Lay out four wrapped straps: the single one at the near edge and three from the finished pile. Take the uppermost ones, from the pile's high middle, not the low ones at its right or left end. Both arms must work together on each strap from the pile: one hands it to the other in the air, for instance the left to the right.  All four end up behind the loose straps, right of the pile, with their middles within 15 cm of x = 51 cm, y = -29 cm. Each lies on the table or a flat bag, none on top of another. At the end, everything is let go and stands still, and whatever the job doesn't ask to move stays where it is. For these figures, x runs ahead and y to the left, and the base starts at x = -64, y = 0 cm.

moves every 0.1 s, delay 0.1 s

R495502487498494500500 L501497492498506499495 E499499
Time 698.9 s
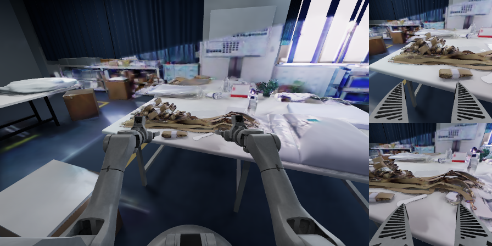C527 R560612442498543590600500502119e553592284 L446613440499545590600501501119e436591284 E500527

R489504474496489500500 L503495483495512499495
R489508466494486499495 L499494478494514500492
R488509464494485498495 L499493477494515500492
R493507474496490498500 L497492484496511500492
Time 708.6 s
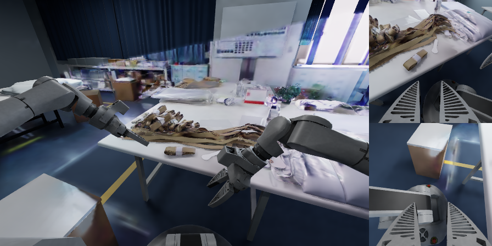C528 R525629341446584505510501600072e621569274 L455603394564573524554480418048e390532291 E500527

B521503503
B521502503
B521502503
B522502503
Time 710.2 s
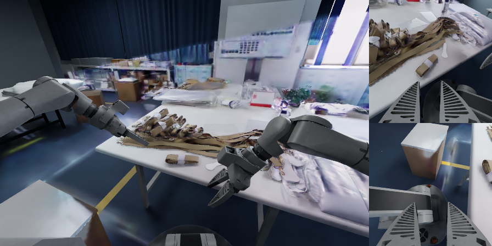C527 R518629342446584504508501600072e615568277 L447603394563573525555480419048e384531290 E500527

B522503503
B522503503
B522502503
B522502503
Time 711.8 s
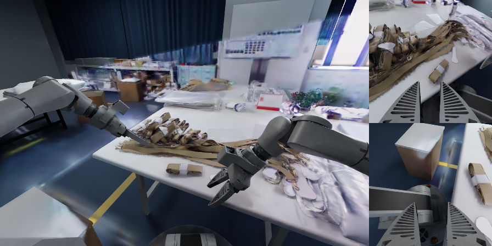C527 R525628344446584504509501600072e621568279 L454602397563573525555480419048e390531293 E500527

B522503503
B522503503
B522503503
B521502503
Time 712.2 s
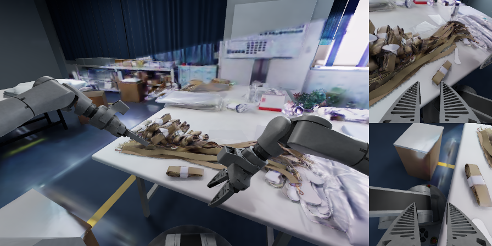C527 R521625346446584505510501600072e617565279 L451600399564573524554480418048e386528296 E500527

B521502503
B521502503
B522503503
B522503503
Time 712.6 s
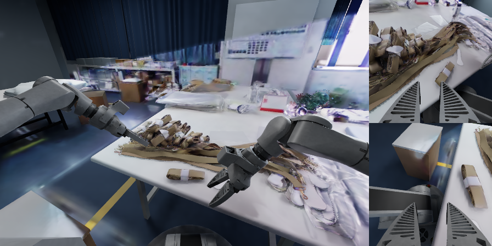C527 R526626345446584505510501600072e622566279 L456601399564573524554480418048e391529296 E500527

B522503503
B522503503
B522503503
B522502503
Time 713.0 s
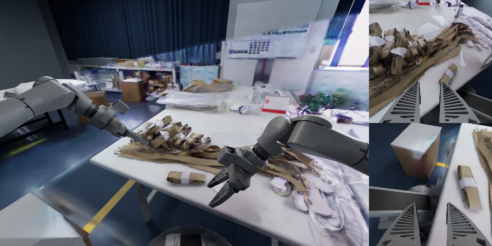C527 R523625345446584504509501600072e619565279 L452600398563573525555480419048e388528294 E500527

B522502503
B522502503
B521503503
B521503503
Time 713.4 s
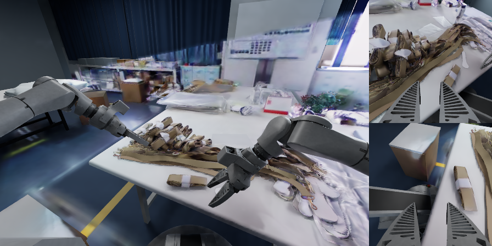C527 R523627345446584505510501599072e618567279 L453602399564573524554480418048e387530296 E500527

B521503503
B522503503
B522502503
B522502503
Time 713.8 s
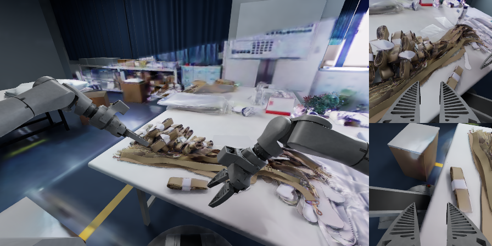C527 R519626344446584504509501600072e615566279 L448600397563573525555480419048e384529294 E500527

B522502503
B522503503
B522503503
B522503503
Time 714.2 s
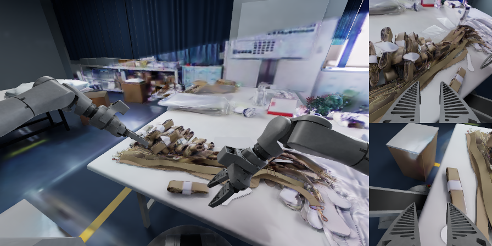C527 R523628343446584505509501600072e619567277 L453602396564573525555480419048e388530293 E500527

B522503503
B522502503
B522502503
B521502503
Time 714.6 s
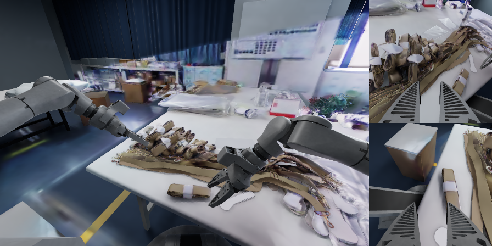C527 R527625346446584504509501600072e623564280 L456599399563573525555480419048e392527296 E500527

B521503503
B521503503
B522503503
B522503503
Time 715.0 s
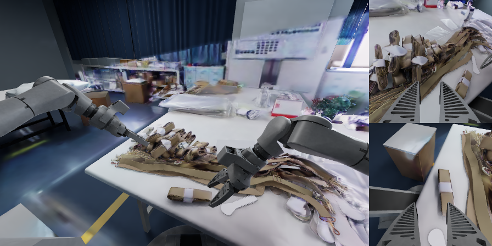C528 R526631345446584504509501600072e622570279 L455605398563573525555480419048e390533295 E500527

B522502503
B522502503
B522502503
B522503503
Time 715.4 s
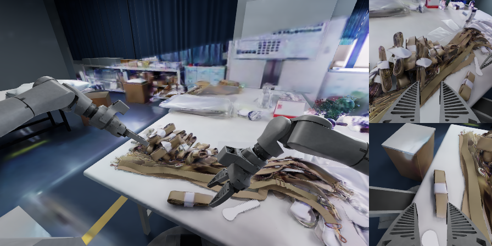C528 R523628343446584504509501600072e619567278 L453602396564573525555480419048e388530293 E500527

B522503503
B522503503
B517502503
B512502502
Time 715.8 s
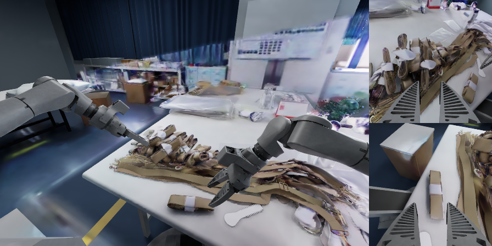C527 R522627345446584505510501600072e618567278 L452601399564573524554480418048e387530295 E500527

B507502501
hold
hold
hold
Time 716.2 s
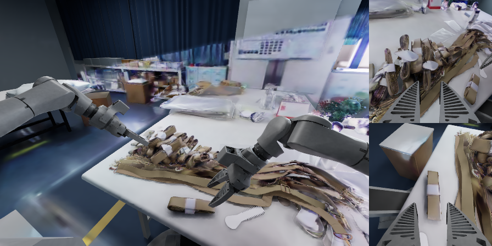C528 R522629344446584504509501600072e618569278 L451604397564573525555480419048e387532294 E500527

hold
R499508502
R498515503
R498517504
R499515503
R499512502
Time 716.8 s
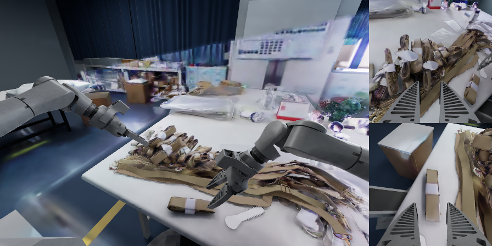C528 R521634345446584505509500600072e617571278 L451604397564573525555480419048e387532294 E500527

R499510501
R499509501
R500510501
R500510501e500499501
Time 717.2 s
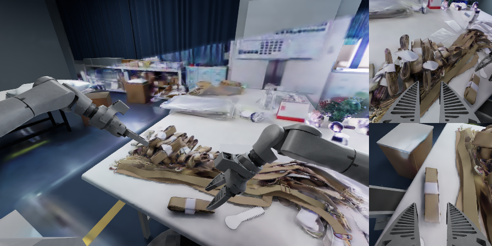C528 R521637346446584505509500600072e616572278 L451604397564573525555480419048e387532294 E500527

R500509500e500499502
R501503503
R501501502
hold
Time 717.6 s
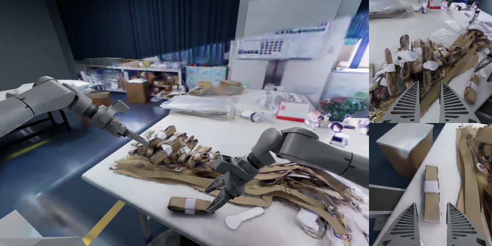C528 R520640346446584504509501600072e616572278 L451604397564573525555480419048e387532294 E500527

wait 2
R497509502
R495518502500499499500
R492521502
R491519503
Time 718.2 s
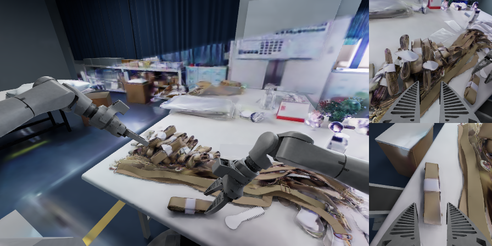C528 R519645346447584504508501600072e614574278 L451604397564573525555480419048e387532294 E500527

R492514502
R493511501
R496506500500500500495 Le499494500
R499503500500500500495 Le499494500
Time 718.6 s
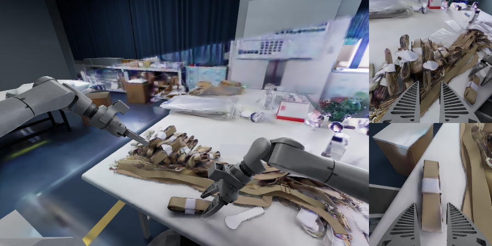C528 R516650347446584504508501600071e612577278 L452604397564573524555480419048e387532294 E500527

R500502500500500500492 L499495503
R501501500500500500492
R501501500500500500492 L501503499
R501501500500500500492 L500502499
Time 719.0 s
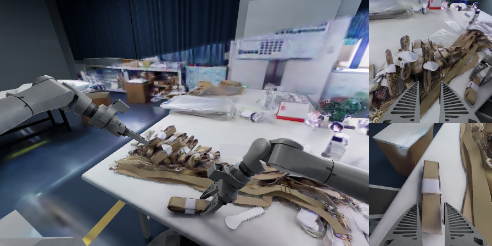C528 R516650347446584504508501600058e612577278 L451603397563573525555480419048e387531294 E500527

R501502500500500500492
R501501499500500500492
R500500499500500500492
R500500500500500500492
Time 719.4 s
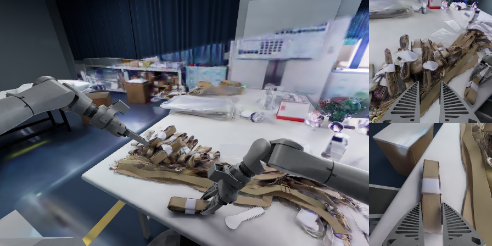C528 R516650347446584504508501600046e612577278 L452604397564573525555480419048e387531294 E500527

R500500500500500500492
R500500500500500500492
R500500500500500500492
R500500500500500500495
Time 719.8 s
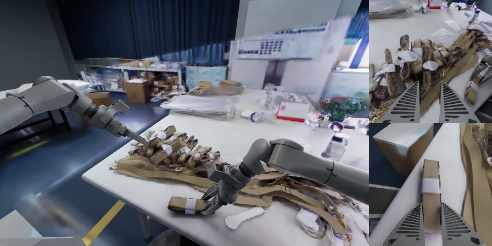C528 R516650347446584504508501600042e612577278 L451604397564573525555480419048e387531294 E500527

R500500500500500500506
R500487500
R500474500
R500465501
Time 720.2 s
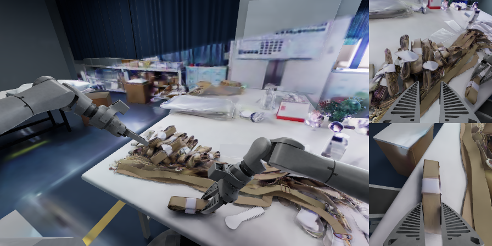C528 R516648346446584504508501600042e612576279 L451604397564573525555480419048e387531294 E500527

R500462502
R501465502
R507466506501503500500
R512466509500505500500
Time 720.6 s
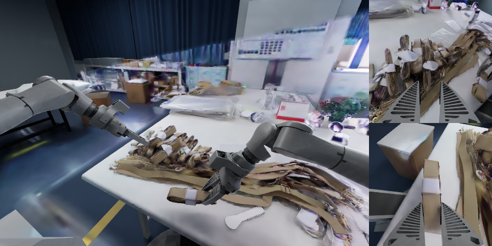C528 R517634347446584504509500600042e614572282 L451604397564573525555480419048e387530294 E500527

R515467509500505500500 Le499493500
R509478506500503500500 Le499493500
R516486509500505500500 L498495503
R524486513500509500500
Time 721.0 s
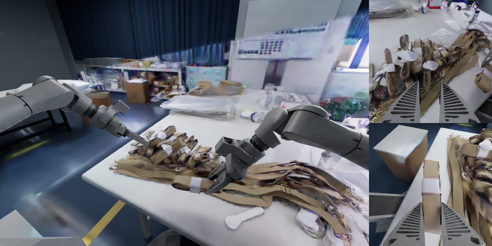C528 R521623351446584508515500599042e616568283 L451603398564573525555480419048e387529294 E500527

R530488516499511500500e513485492 L500505498
R520496507498507500500e509489495 L500504498
R523497513500507500500
R528497516500509500500
